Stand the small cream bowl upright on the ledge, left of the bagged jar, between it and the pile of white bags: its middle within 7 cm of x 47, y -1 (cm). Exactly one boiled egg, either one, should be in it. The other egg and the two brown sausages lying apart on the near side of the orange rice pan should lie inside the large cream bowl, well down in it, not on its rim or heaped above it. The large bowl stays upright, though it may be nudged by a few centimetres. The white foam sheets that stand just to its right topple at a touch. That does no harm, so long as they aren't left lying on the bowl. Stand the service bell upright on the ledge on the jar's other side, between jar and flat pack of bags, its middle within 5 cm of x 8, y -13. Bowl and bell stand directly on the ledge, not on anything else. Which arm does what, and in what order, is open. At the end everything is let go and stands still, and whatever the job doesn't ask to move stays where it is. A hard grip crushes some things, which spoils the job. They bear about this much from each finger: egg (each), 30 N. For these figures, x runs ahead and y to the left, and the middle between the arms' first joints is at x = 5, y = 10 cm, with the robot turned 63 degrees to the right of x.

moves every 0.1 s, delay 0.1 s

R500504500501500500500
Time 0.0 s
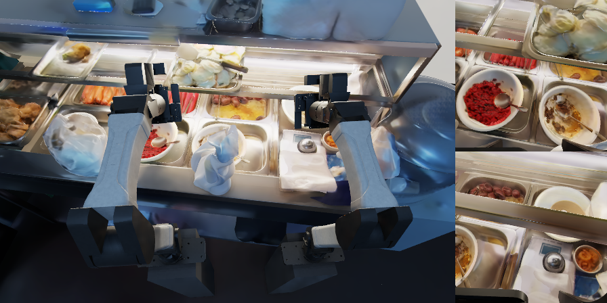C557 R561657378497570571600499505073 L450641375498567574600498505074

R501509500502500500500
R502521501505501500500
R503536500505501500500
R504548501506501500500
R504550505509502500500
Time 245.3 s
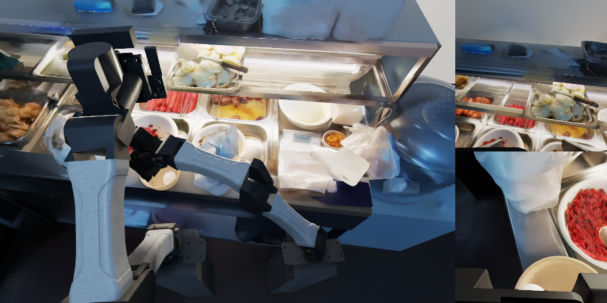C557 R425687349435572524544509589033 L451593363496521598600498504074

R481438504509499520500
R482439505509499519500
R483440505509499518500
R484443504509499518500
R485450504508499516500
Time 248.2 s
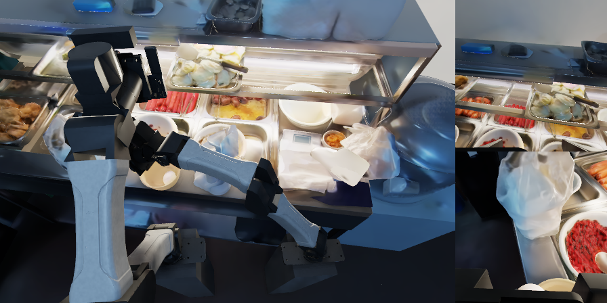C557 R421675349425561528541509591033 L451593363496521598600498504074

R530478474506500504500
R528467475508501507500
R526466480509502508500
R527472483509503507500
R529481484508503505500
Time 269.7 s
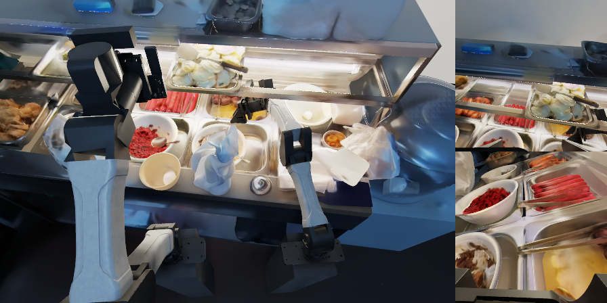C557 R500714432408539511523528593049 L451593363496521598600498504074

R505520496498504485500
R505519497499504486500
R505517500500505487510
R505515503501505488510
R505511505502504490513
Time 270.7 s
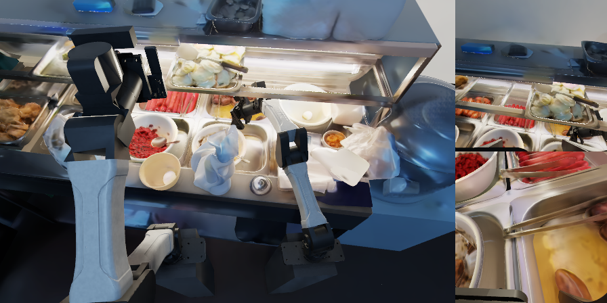C557 R501722432420558517533519592073 L451593363496521598600498504074

R501487508500502509500
R499481507498502513500
R499474507495503518500
R501469510494504521500
R507469512490508520500
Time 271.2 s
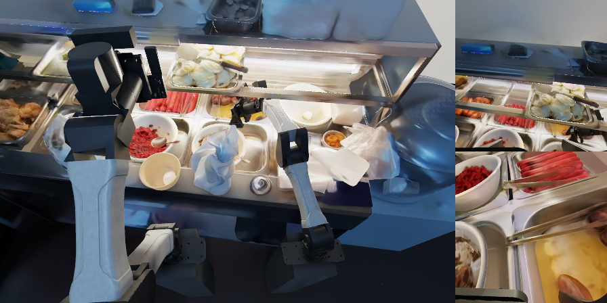C557 R499719433416551516533525591073 L451593363496521598600498504074

R511471511486511519500
R512480511488511513500
R510488510491510508500
R509493508493509504500
R508496507495508501500
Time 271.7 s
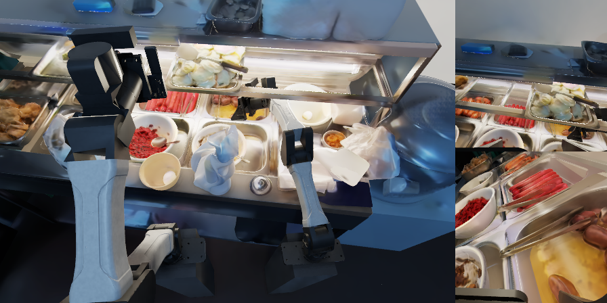C557 R503713437412541521539541582073 L451593363496521598600498504074

R509498507496508500500
R511498509497508499500
R512499510497509498500
R512496510498508498500
R511495509499507499500
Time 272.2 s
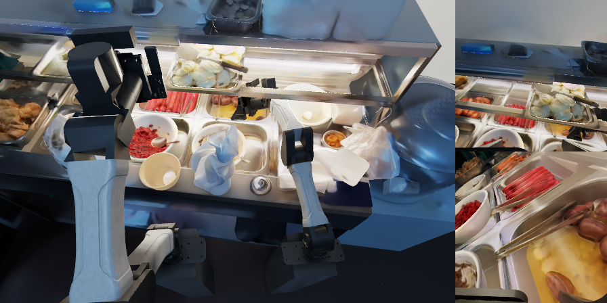C557 R503715437413544524544545577073 L451593363496521598600498504074

R510494508500505500500
R509495506500504500500
R508495506500504500500
R508495506500504500500
R507495505500503500500
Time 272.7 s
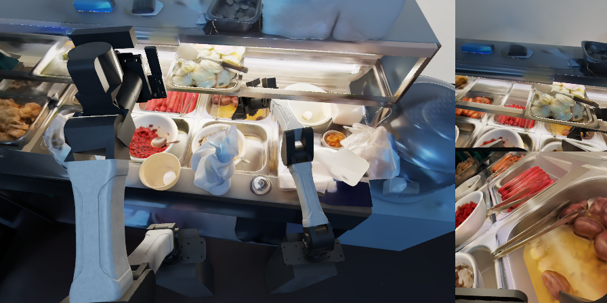C557 R504715438415545526547546576073 L451593363496521598600498504074

R505495504
R502494503
R499494502
R498494501
R498496500
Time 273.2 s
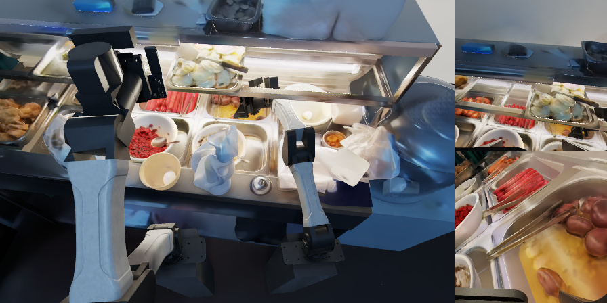C557 R506714440415545528549546574073 L451593363496521598600498504074

R498500499
R498500499
R498500499
R498501498
R499504498
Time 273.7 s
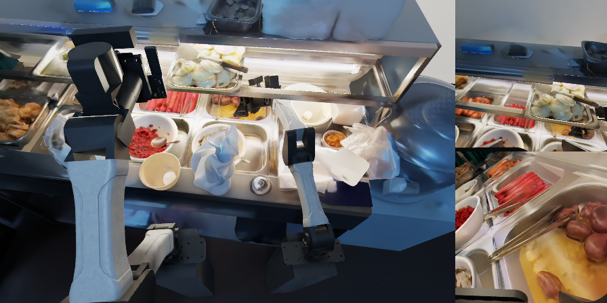C557 R506712440415544529549545575073 L451593363496521598600498504074

R499504498
R499504498
R499505498
R500507497
R501507497
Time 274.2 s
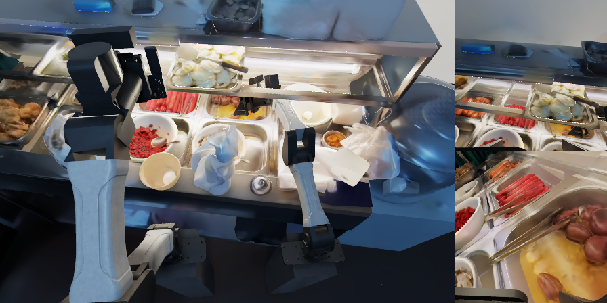C557 R506711441415544529549544575073 L451593363496521598600498504074

R500507498
R500507498
R500506498
R500503499
hold
R500497501
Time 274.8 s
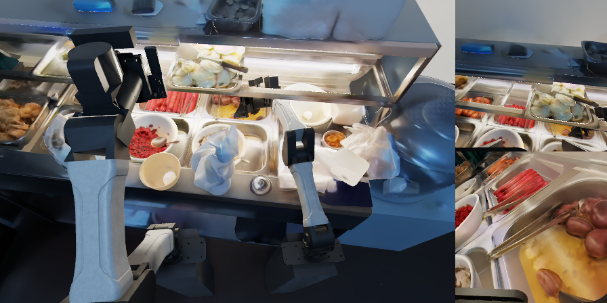C557 R506714440415545528549546574073 L451593363496521598600498504074

R500497501
R499498502501502500500
R499500503500503499500
R498502507499508496500
R497495513499512494500
R496499517498518492500
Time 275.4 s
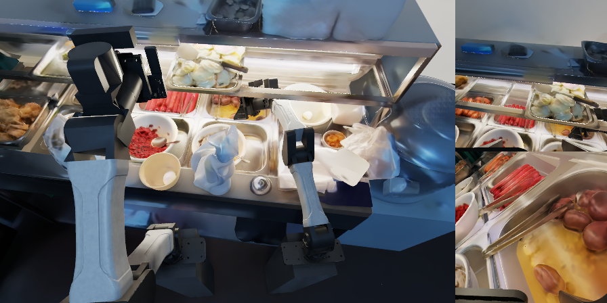C557 R507717439416547528551548571073 L451593363496521598600498504074

R494501521498522490500
R493503524499525488500
R491502522498525488500
R494496517500519493500
R498493517500519494500
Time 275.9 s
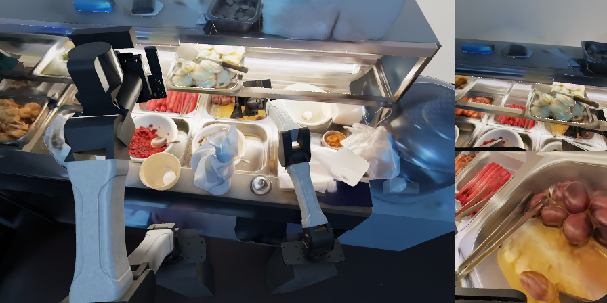C557 R505721444431559542571545554073 L451593363496521598600498504074

R502494517500519496500
R502493517500519496500
R500492517501519496500
R498492517502520496500
R498496513501517497500
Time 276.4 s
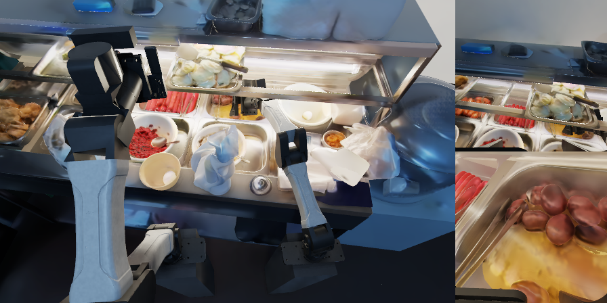C557 R505722447445565553584540538073 L451593363496521598600498504074

R499498510500515498500
R500496509501510499500
R501495509502507500500
R501496507502505500500
R500498503501504500500
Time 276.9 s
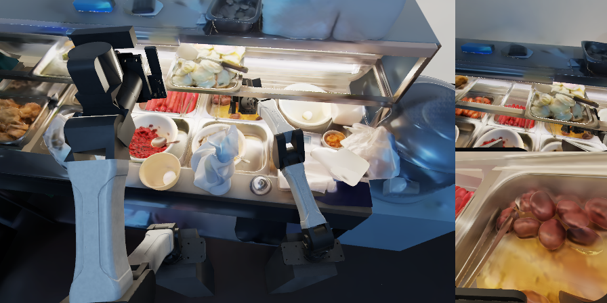C557 R504722450454566559589537527073 L451593363496521598600498504074

R500499503
R499499502
R498496502
R497496502
R497494501
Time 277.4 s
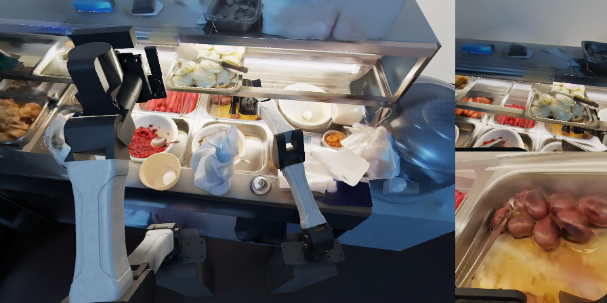C557 R505724450456567560590537524073 L451593363496521598600498504074

R498490502
R499491502
R500490501
R500490501
R500490502
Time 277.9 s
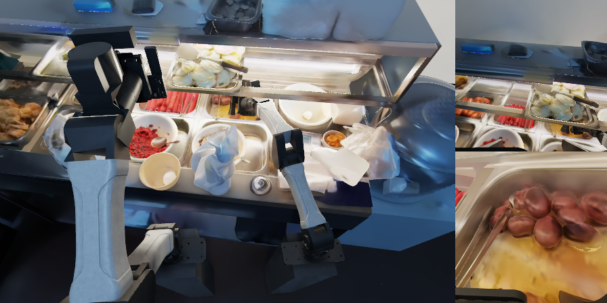C557 R504725450456567560590537524073 L451593363496521598600498504074

R500491500
R499493499500500499500
R498495497499501498500
R498498496498502496500
R498501494497502496500
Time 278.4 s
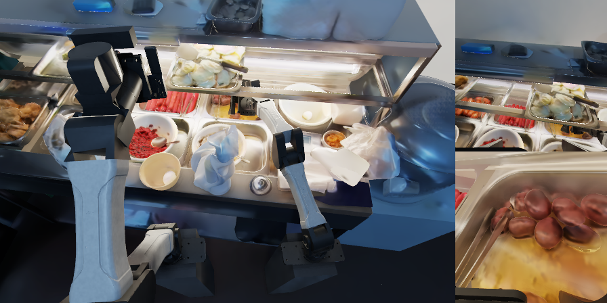C557 R504724450457567561590536524073 L451593363496521598600498504074

R498504492496502495500
R499509490495503495500
R501509491495503496500
R502509492495502496500
R503510491495502497500
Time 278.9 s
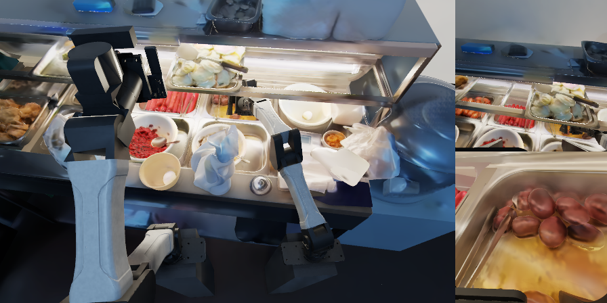C557 R502723449461569561592533522073 L451593363496521598600498504074

R503509492495502497500
R503508493496501498500
R502504495497501498500
R501504494497500499500
R501504495497500499500
